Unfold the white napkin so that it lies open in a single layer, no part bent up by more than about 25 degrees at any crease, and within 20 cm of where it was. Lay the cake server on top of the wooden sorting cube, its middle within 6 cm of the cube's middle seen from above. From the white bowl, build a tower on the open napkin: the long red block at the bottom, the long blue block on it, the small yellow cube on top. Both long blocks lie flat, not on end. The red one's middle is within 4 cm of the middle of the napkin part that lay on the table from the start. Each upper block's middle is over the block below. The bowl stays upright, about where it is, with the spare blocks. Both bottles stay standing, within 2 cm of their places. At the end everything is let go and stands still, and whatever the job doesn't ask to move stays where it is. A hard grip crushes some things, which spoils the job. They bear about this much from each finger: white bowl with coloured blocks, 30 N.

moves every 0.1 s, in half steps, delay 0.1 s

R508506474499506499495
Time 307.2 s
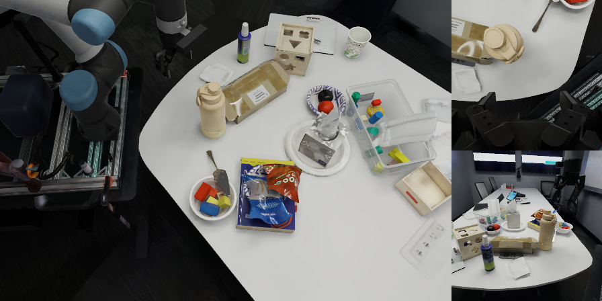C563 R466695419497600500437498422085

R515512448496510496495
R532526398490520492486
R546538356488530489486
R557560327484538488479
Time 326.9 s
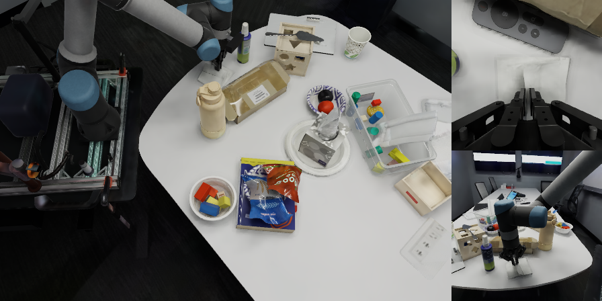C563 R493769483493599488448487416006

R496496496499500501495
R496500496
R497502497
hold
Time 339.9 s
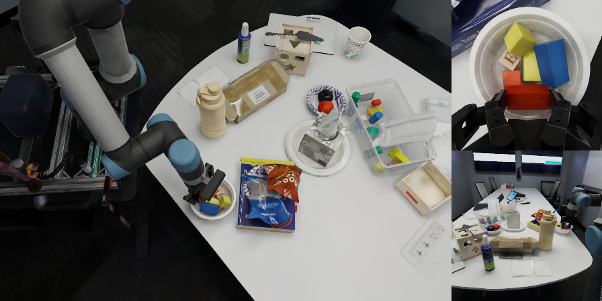C563 R482765348511599503448508415055

R499376514499494499490
R499340538496468501490
R500312559494444505490
R501298582493420507490
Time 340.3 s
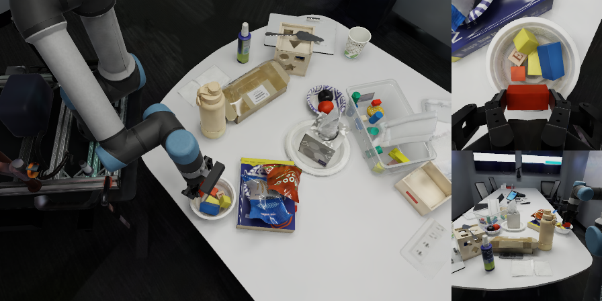C563 R482752350510599503452507413055

R501290599491406508490
R501290615492396510490
R502290625492392510490
R503304643491388511490
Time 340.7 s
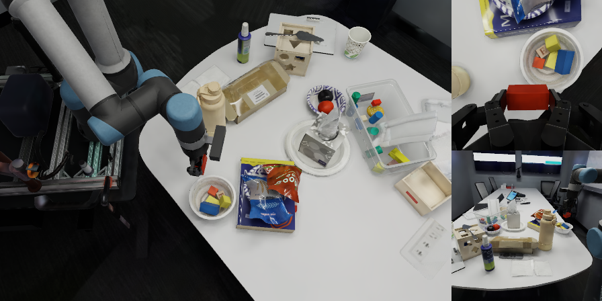C563 R483728361506600503486504401055

R503318659491384511490
R502346681493384507490
R503372700494384503490
R503408715496386501490
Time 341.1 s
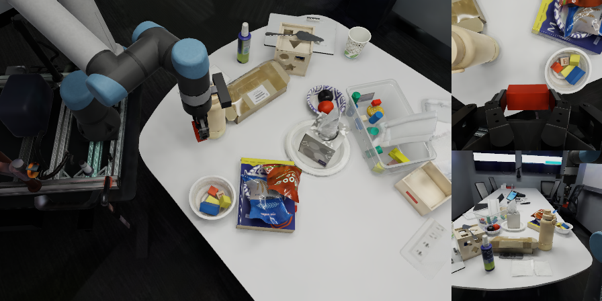C563 R483707379500600501533501405055

R505436727497390500490
R505462732499392499490
R506478737499394499490
R505500738499394499490
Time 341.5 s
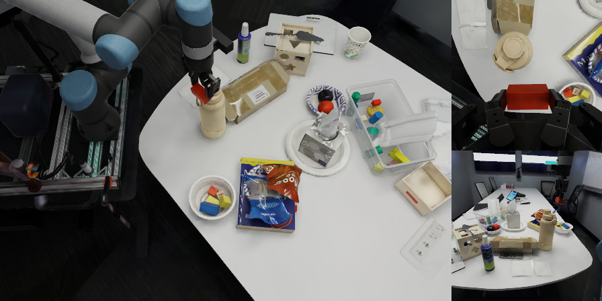C563 R484698406499600500571500430055

R505516738499392499490
R505548730499390499490
R506574721497388500490
R505612703494390500490
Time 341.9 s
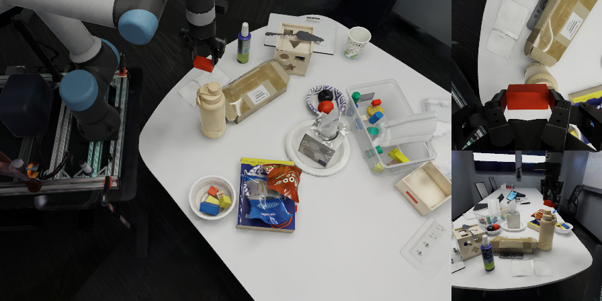C563 R485700434500600499595500468055

R503642686493392498490
R502672660492398497490
R501692639490402495490
R501706620489406497490
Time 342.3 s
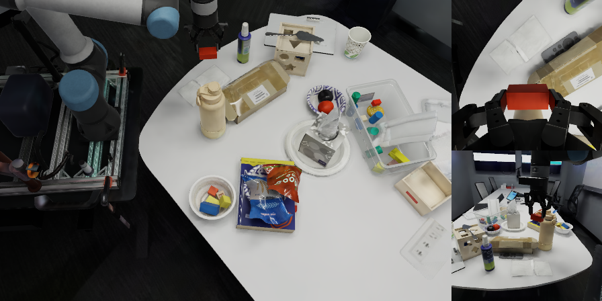C563 R487715456501600497599499512055

R500714610489408497490
R498720599489412497490
R498724591489414497490
R496706571493434498490
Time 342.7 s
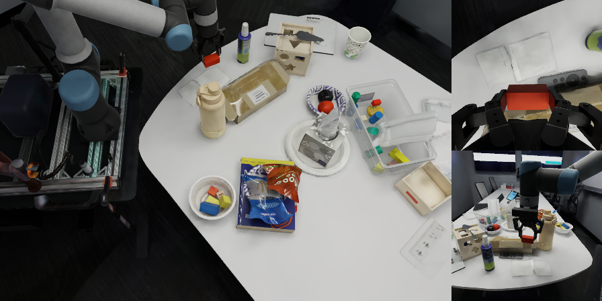C563 R487740470504600493587499549055

R496684552496452498490
R494632532497470500490
R495586518499484499490
R497548508499492499490
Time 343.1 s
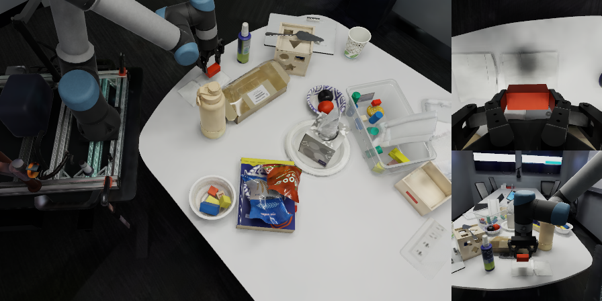C563 R487762477507599492574500567055

R497524503
R497512503
R497506500
R497504500
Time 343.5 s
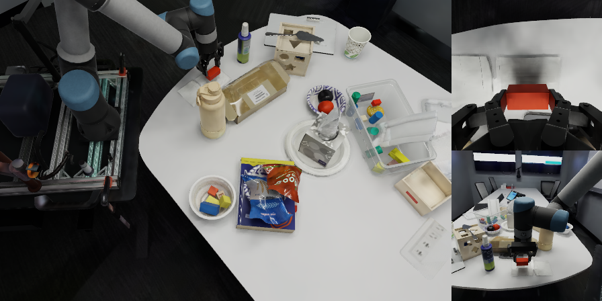C563 R487766478507599492573500569055

hold
hold
hold
hold
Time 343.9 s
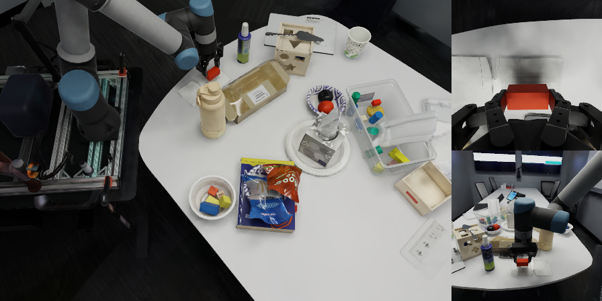C563 R487767478508599492572500569055

hold
R500508503497502497490
R498520504495502494490
R498524504495502494490
R498526504496502496490
R498524504
R500522503
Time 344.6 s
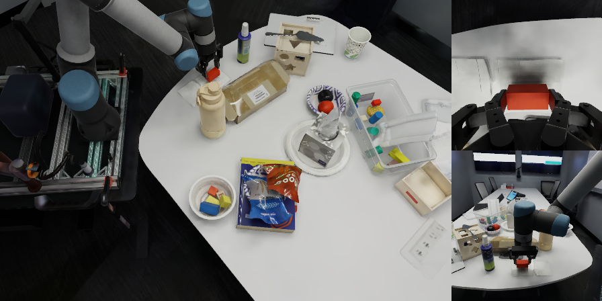C563 R487769478510599490573500569055

R499516501
R500510500
R500506500500502500516
R500504500500500500516
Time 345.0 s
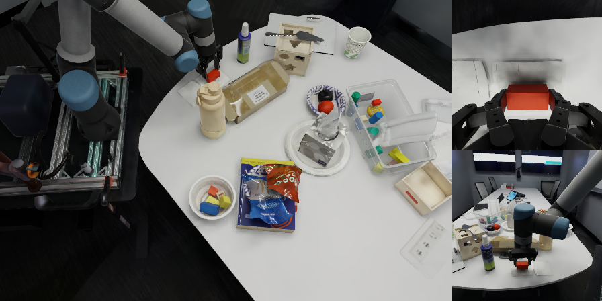C563 R487771479510599490573500568055

R500504500500500500516
R500502500500500500516
R500502500500500500514
hold
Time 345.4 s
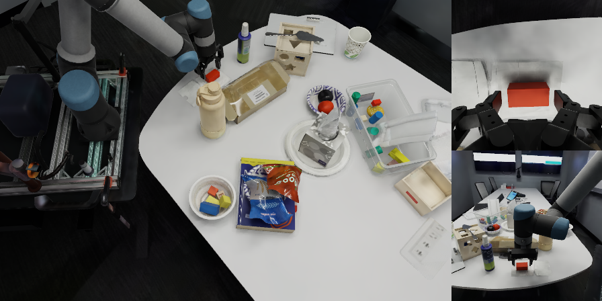C563 R487771479510599490573500568071

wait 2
R497478503
R496456504
R493410501500502500500
R493370498501504499500
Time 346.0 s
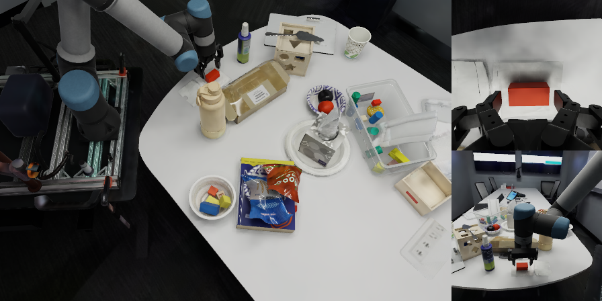C563 R486770479510599490573500568070

R494328478504514502500
R495296462508524503500
R497278443511532506500
R498266429512538508500
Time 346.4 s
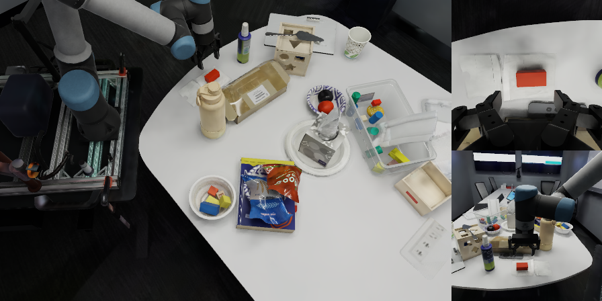C563 R485752477508599490576500565070

R500264414514542509500
R499266401515544508500
R499282374515546508500
R500300351514548506500
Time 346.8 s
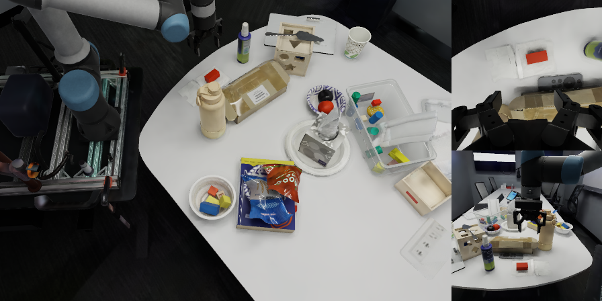C563 R485726467503600495586500552070

R499336320510548505500
R500368298507548502500
R500410276504546502500
R501442265503544500500
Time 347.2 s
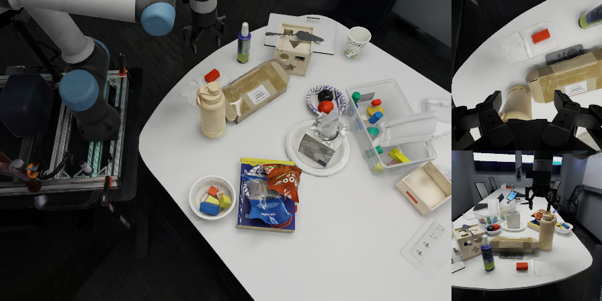C563 R486705447500600499594501534070

R501468256501542499500
R501484254501542499500
R501506254501542499500
R500526255501542499500
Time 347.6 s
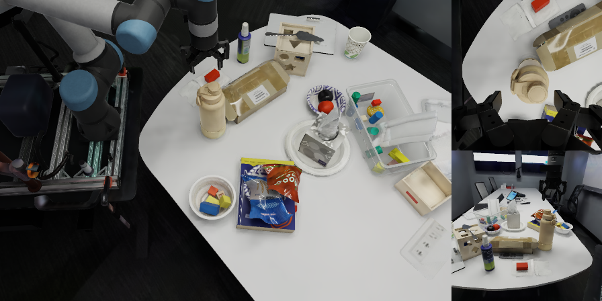C563 R487701419499600499599501517070

R499556261502542496500
R500580268503542492500
R500610282506542489500
R500634295506542486500
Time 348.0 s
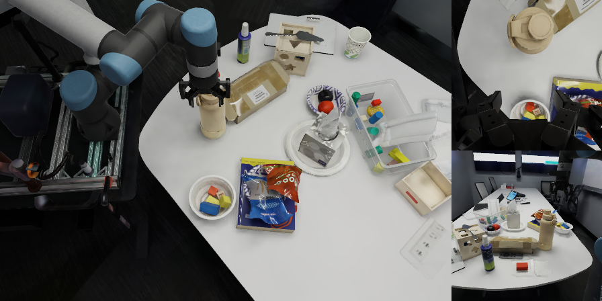C563 R487706390501600500600499500070

R501656310508542485495
R501672322508542482495
R499680329508540482495
R497684333508538482490
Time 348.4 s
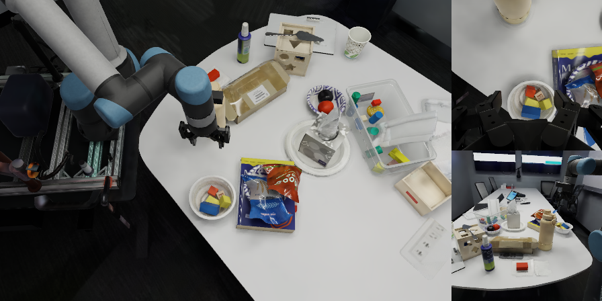C563 R488724367507600503598494482069

R492662345506530486500
R490638358505522490500
R491596398503514494500
R492560432500508497504
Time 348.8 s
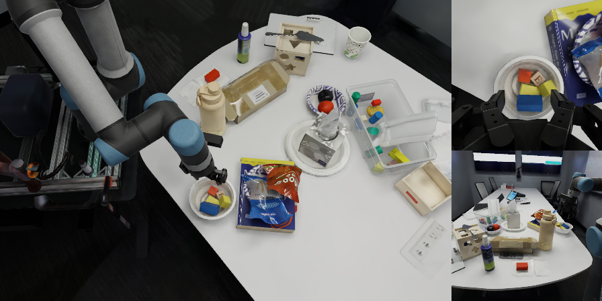C563 R488744348513599504594488469061

R495532462501504499505
R497514479500502500505
R498504489500500500505
R499500493
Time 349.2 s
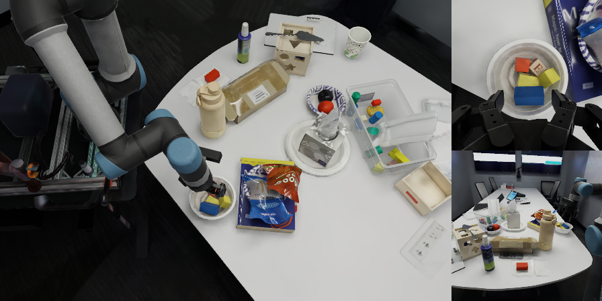C563 R487750342514599504594488467065

R500498494
R502498496
hold
hold
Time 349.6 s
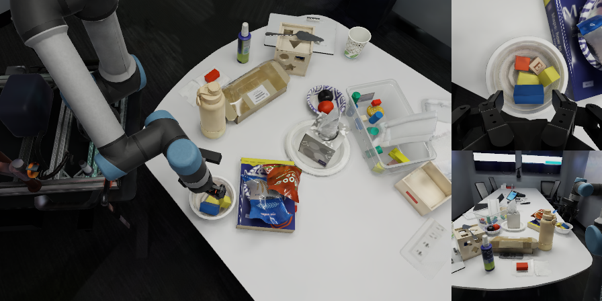C563 R487750341514599504594488467065

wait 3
R494514484497498494500
R488528463498494489500
R489546461498494489500
R493562466498494491500
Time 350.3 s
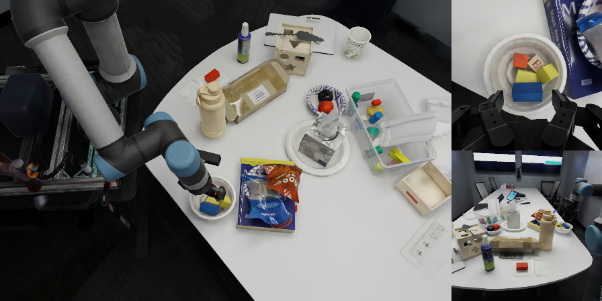C563 R487751339516599503594486468065

R500574479497496494500
R506580489
R507572496
R507560502
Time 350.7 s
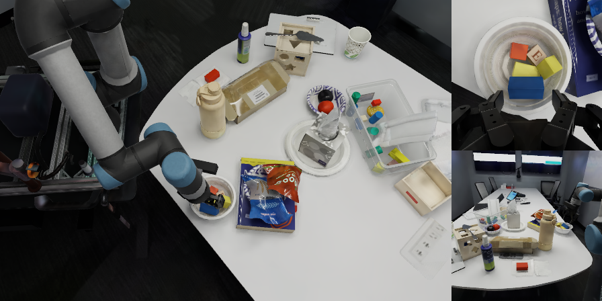C563 R487758336519598502594483470065

R507548505
R505538506
R504530507
R504522507
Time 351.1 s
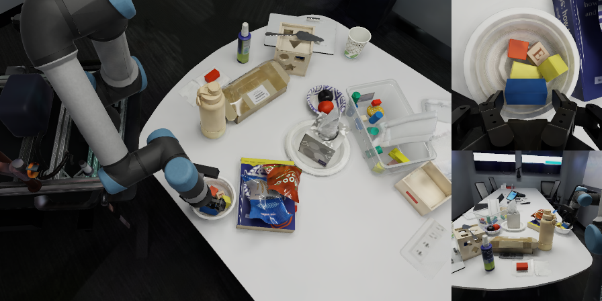C563 R487764335519598502594482470065

R501516507503500500460
R501510507503500500460
R500508506503500500460
R500506506
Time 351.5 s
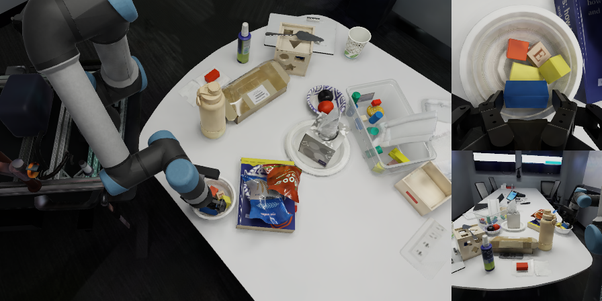C563 R488766335519598502594482470060

R500502506501500501460
R497502506501500501460
R498500504500500500460
R498500504
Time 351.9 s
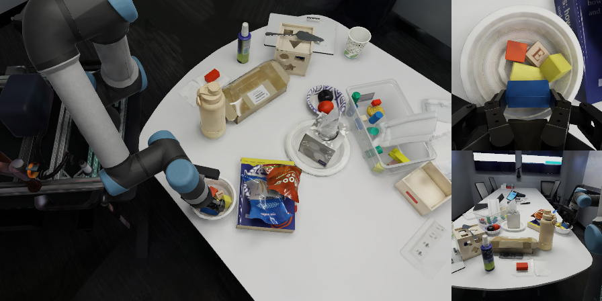C563 R488766336519598502594482470056

R498500504
R498500504
R498500504
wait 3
R499478501
R499456501
R502414511500498503490
R505378520500498506490
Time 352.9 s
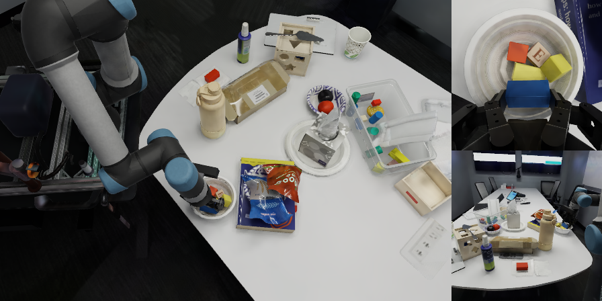C563 R487764336519598503594483470056

R514356552495488524490
R523344582491478541490
R524332610490472539490
R525320629491468532490
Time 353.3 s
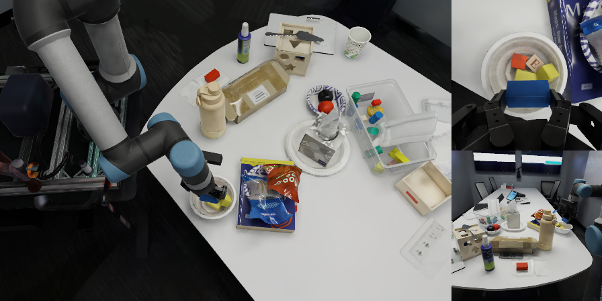C563 R488749342511599502596490474056

R517308638493468519490
R511300641495466510490
R504300650498466504490
R499306657499466501490
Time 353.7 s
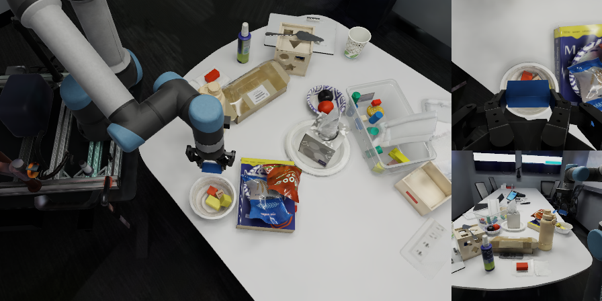C563 R491728358500600500599500487056

R495324674500464500490
R493344689499462499490
R489376709499460499490
R487404722499458499490
